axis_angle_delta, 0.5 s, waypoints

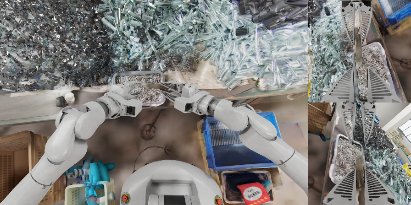R 649 61 89, 50 69 -53, 76 -6 64, 21. L 631 169 110, 58 -34 -74, -76 8 -64, 38. Camera 360 75 796, 30 3 -95, 3 -100 -2

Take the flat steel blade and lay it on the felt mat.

right position: 0.0 0.1 0.0; rotation: -0.62 -0.37 0.69 0.5; gripper: 2.0
left position: 1.7 -3.1 -1.8; rotation: -0.71 0.10 0.70 1.6; gripper: 4.0
